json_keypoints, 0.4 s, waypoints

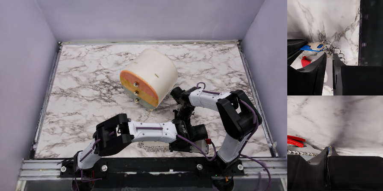R 156 -124 13, -26 20 -94, -16 -97 -16, 3. L 98 -107 31, 7 -21 -97, -98 15 -11, 14. Camera -164 38 965, 49 0 -87, -1 -100 0
{"right": {"points": [187.8, -148.2, 126.6, 158.1, -113.0, 15.1, 154.3, -135.8, 11.4]}, "left": {"points": [89.0, -81.2, 147.6, 81.0, -104.0, 28.9, 114.4, -109.3, 32.5]}}

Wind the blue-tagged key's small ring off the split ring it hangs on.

{"right": {"points": [188.9, -146.4, 127.5, 159.4, -112.5, 15.8, 156.2, -131.9, 12.5]}, "left": {"points": [89.1, -82.3, 147.5, 82.6, -106.1, 29.0, 114.6, -110.9, 32.7]}}
